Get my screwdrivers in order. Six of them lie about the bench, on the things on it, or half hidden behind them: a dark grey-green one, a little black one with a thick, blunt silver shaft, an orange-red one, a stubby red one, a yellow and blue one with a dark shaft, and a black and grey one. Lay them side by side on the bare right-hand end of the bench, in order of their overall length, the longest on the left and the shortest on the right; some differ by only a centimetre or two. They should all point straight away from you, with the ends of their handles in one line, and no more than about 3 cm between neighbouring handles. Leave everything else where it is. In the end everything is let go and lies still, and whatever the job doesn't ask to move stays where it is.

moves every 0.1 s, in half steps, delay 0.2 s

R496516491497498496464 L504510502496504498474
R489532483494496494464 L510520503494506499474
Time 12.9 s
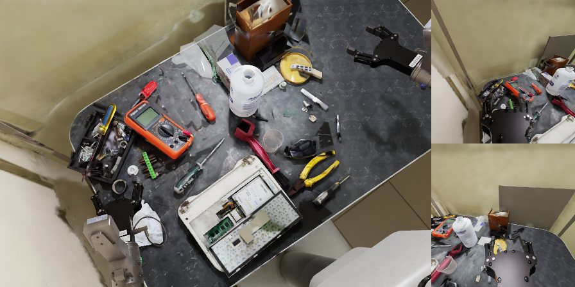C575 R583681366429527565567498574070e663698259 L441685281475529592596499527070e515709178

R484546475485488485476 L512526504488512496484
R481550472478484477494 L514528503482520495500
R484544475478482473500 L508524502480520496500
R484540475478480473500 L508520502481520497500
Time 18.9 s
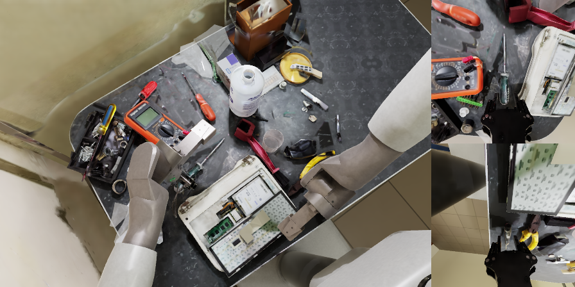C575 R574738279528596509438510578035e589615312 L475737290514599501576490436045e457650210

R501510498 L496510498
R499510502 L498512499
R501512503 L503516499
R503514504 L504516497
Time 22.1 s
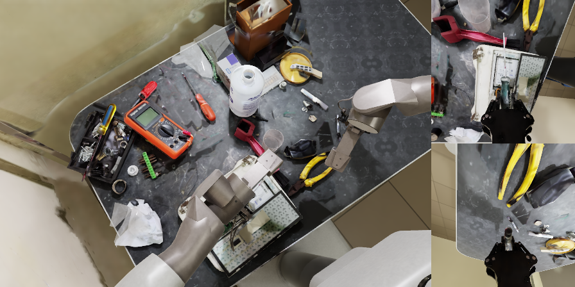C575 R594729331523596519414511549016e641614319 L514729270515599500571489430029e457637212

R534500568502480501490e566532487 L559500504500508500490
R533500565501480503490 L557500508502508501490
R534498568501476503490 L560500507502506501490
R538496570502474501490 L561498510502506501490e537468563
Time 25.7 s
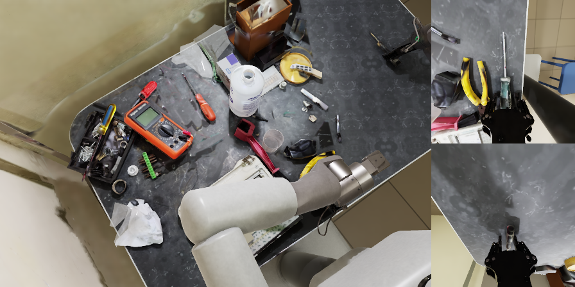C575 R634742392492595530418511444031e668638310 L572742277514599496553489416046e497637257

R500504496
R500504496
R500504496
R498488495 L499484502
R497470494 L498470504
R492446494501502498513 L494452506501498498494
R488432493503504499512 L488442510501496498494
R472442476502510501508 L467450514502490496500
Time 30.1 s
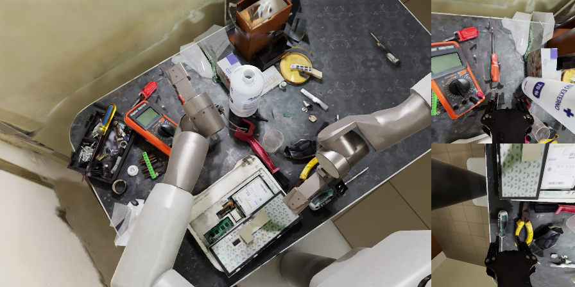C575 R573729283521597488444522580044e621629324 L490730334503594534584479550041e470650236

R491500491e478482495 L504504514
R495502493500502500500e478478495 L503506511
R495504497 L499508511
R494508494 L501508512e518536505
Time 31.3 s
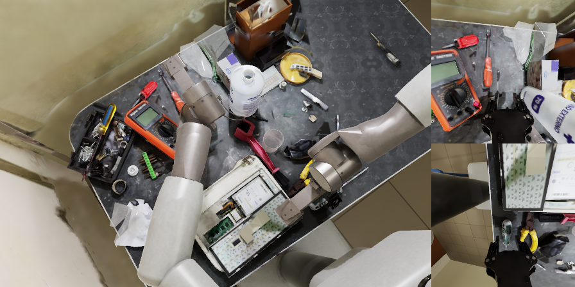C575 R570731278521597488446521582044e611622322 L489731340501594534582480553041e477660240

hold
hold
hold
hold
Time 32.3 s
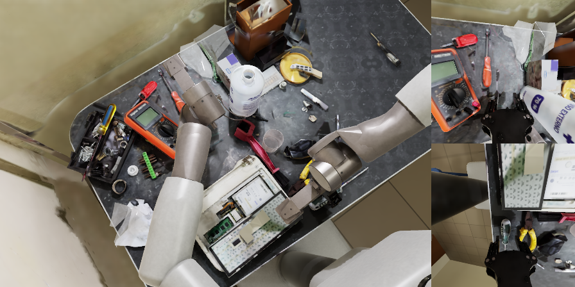C575 R570732278520597489446520582044e610621322 L487732340500594534583481553041e478660240

R510530494e472490492 L433512514499500527500
R511524501503496499500 L441512514498500524500e519504515
R504516500 L459508510499500515500e515506510
R504516497 L482520508500500504500
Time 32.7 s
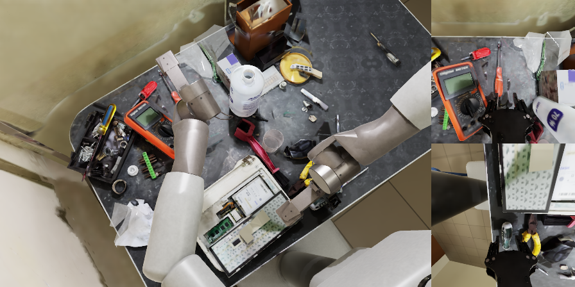C575 R571737277520597489446521581044e607622321 L474733343483593534585496553041e480659243

R504516497 L488526510500500504500
R506514497 L489528508
R504510497e490498497 L492524507
R501506498e488494496 L494514503499500502500
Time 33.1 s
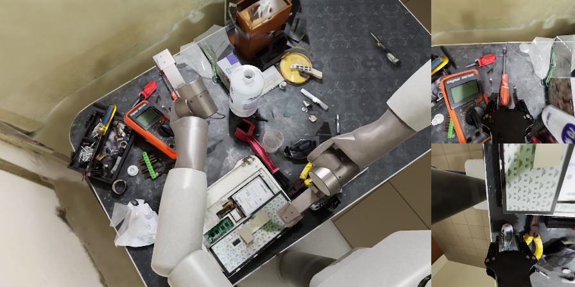C575 R572740277520597489445521581044e606623321 L471737345480592534585499553041e483660245

R502506501501500498490 L495512502
R502506501500500500491 L498512504
R503508499500500500494 L496516503
R503508499 L498516504
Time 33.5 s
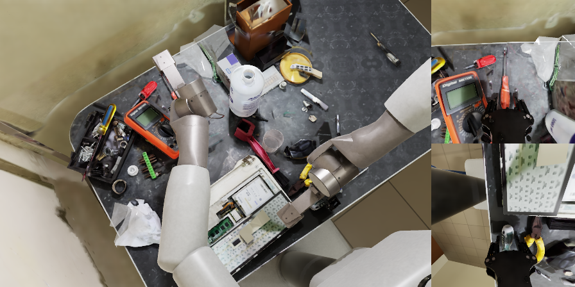C575 R572741277521597489445521581037e604623321 L470740346480592534585499553041e485661247

R504508497 L497516505
R501506498500500500475 L498510504500500500467
R501504498500500500475 L498504499499500502467
R500502500500500500482 L498502499499500502479
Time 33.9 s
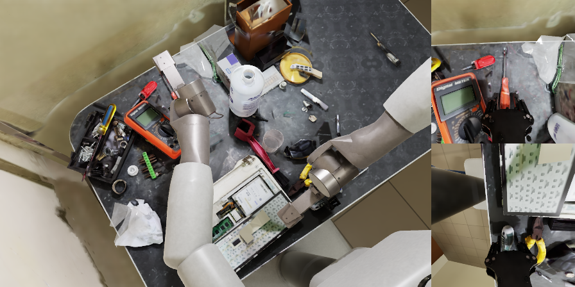C575 R573742276521597489445521581030e604623321 L469742347480592534585499553030e487661248

R500502500500500500482 L498502499500500500484
R500502500500500500482 L500502500500500500484
L500502500500500500484
R500470500 L498454499
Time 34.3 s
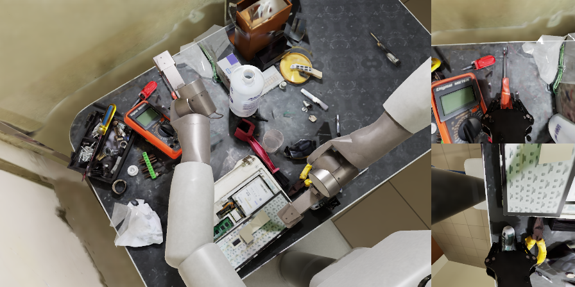C575 R573742276521597489445521581030e605622321 L469743347479592533585500553025e486660248

R500436500 L499406497
R503434515501494503490 L498390504504504500490
R505450532501490503490 L500406500504506500490
R513470543502486501490 L505434473502516501490
R516480551502482501490 L510446456502526501490
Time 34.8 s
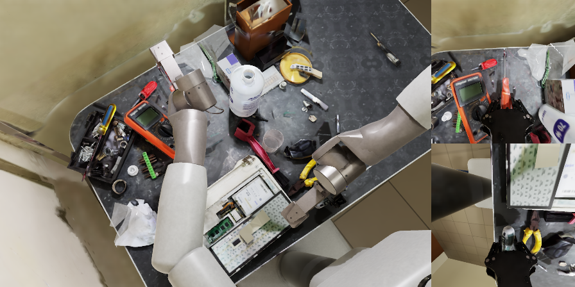C575 R574732279521597489442522579030e609615319 L470727345480592533586500551025e480656243

R521488554502480501490 L511464440503534499490
R522492557502480501490 L516474436503540499490
R524496553501478498490e540498506 L516484432500540500490
R523498555503478499490e544510510 L518492428500538500490
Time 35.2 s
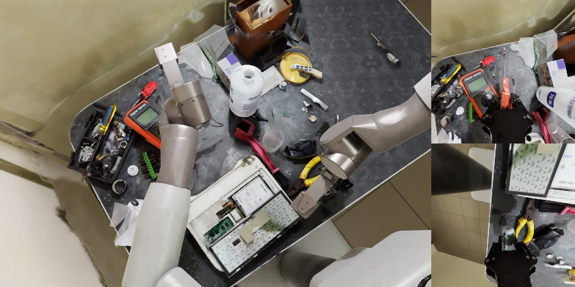C575 R578729288522597492431521569030e614608318 L473719335488592538595500530025e469655232

R518500548499482502490 L518496428500536500490
R521498550500480500490 L519498426500534500490
R520498556502480501490e541504504 L525498432500534500490e468468433
R521498554500480500490e550516508 L529498432500534500490e470460437
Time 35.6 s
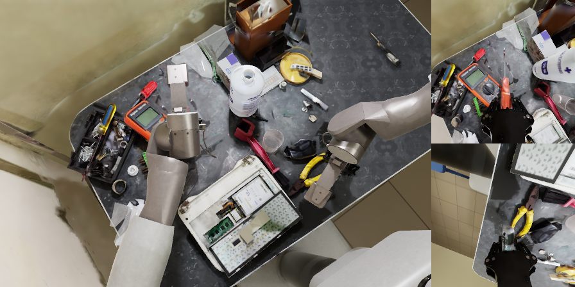C575 R582729299523597497420521557030e620608319 L477718321499592539600500503025e461653218

R520500547497482501490 L530496435501532503490
R521500550500480500490 L537496438500530500490
R521498554502480501490e544514503 L548498444500530500490
R519498553502480501490e550522504 L551496448500530500490e490466468
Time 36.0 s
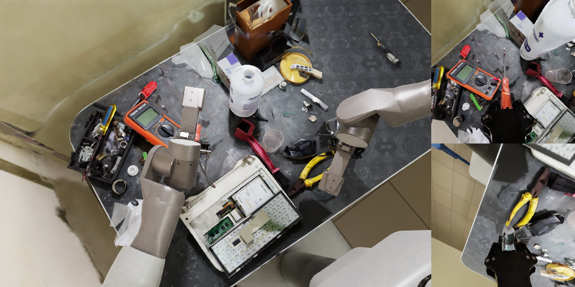C575 R586729310524597500412521543030e628609319 L484718308508592538598499480025e456648207

R518500548499480502490 L558496454500530500490e492462480
R518500548499478502490 L557496460501528503490
R522498552500480500490e545524501 L562496465502526501490
R522498552500482500490 L566498469500526500490
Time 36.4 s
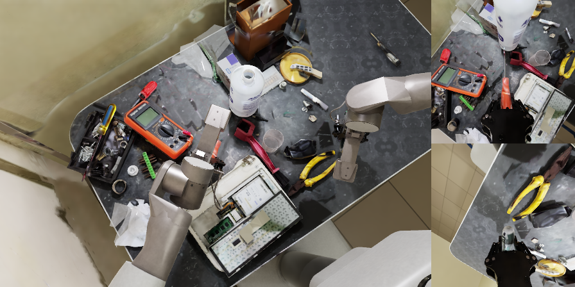C575 R590729320523597505406521527030e635611319 L496718299516592536592500460025e455644202

R518500551499480502490 L568498475500524500490e500474513
R520500552500480500490e544528498 L571496477500524500490e502472522
R520500552502480501490e547536498 L570496479502524501490
R518502548499480502490 L573498482502522501490
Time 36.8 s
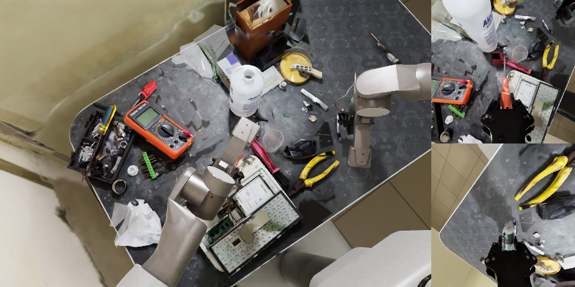C575 R595728331523597509403522512030e643615319 L510718293522592532583499445025e455642204

R519500549499480502490 L575498483500522500490
R521498554502480501490e538532493 L576498481500522500490e510480541
R521498554502480501490e542540493 L576498481500520500490e511476542
R518502548499482502490 L572498484501518503490
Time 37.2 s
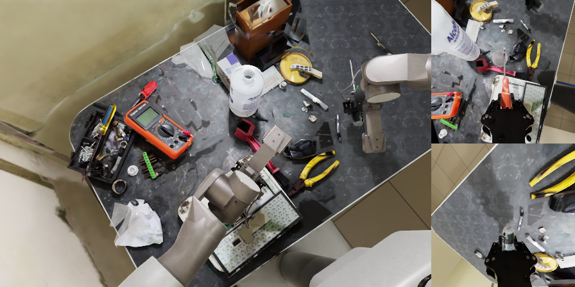C575 R599728341521597512402522495030e649619318 L524718290527592529574499433025e456640210

R519502549499480502490 L572498484502518501490
R519498553500478500490e526530494 L576498481500518500490
R524498553500480500490e529536493 L576498481500516500490e523480551
R518502551501482503490 L575498483501514498490e525476554
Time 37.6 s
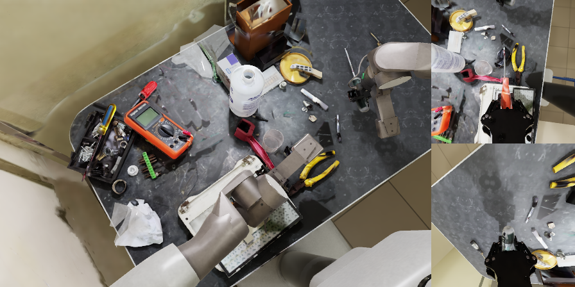C575 R603728351519597515405522479030e655624317 L538718286529592526566500425025e459638219

R521502550502480501490 L570498483502514501490
R520500552500480500490 L570498483500512500490
R522498552500480500490e514524496 L576502481500512500490
R521498554502480501490e514528496 L575508483500510500490e541492558
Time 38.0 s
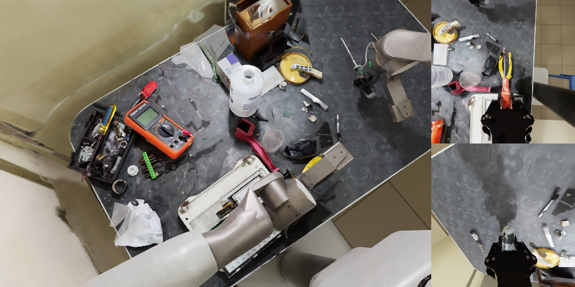C575 R607729361516597517409521464030e658628316 L553718283532592523559500419025e465636229

R519504549499480502490 L576510481500510500490e546490558
R522508548499482502490 L564522486502508501490
R521510550500482500490 L561534487
R519522542500488500490 L541554488
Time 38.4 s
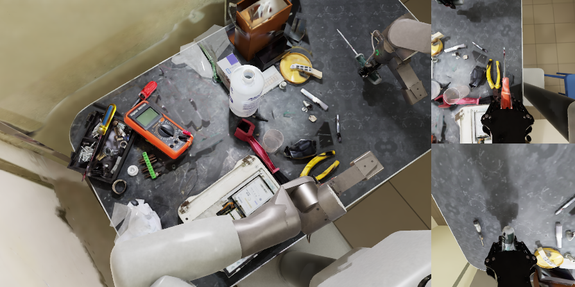C575 R610729372512597520416521450030e659632316 L567720280533592522554501416025e472637239

R513530534500494500490 L523562492
R507522517 L506546497
R502520508 L502538496
R496522503 L502536501
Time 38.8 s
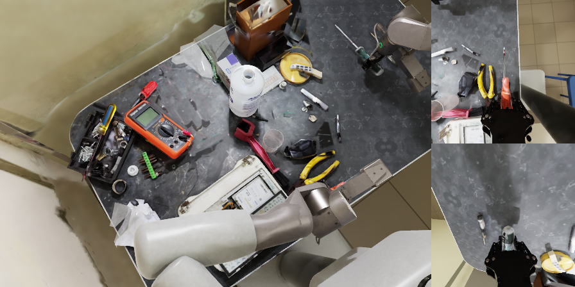C575 R614734378512597520419521445030e657634317 L573730278533592521553500416025e477643244

R499522502e488498505 L500538496
R500518500e491496504 L501530498
R501508503 L501518498
R498508504 L502514501
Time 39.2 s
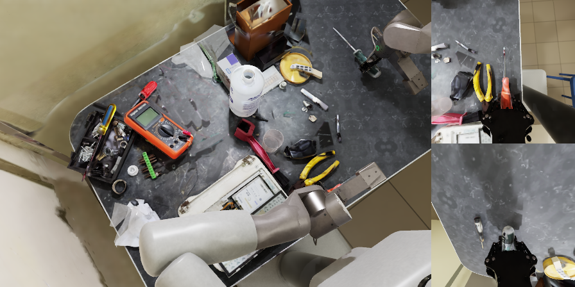C575 R614738378511597520419521445030e655635318 L573737278533592521554500416025e478647245

R499510502 L502514501
R500512500 L500516500
R499510502 L501516498
R499510502 L500516500e500520496
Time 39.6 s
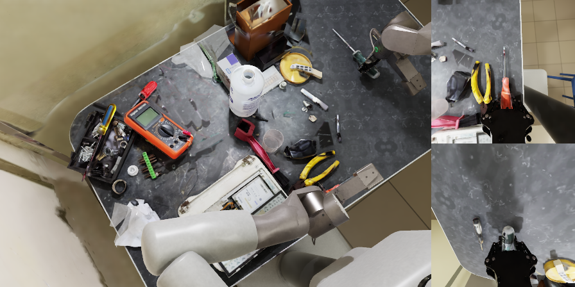C575 R614740379511597520419521445030e654635318 L573740278533592521554500416025e479649245

R499510502 L502516501e500522496
R499506502502498501514 L502508501498500499518
R499502502502498501508 L499502502500500500518
R500500500500500500506 L497502501499500502514
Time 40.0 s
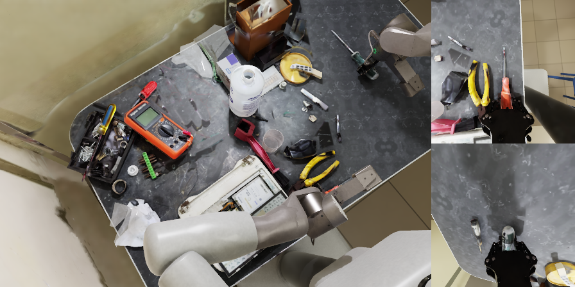C575 R613742379511597521419521445031e654636319 L573742278534592521553500415027e479651245

hold
hold
hold
hold
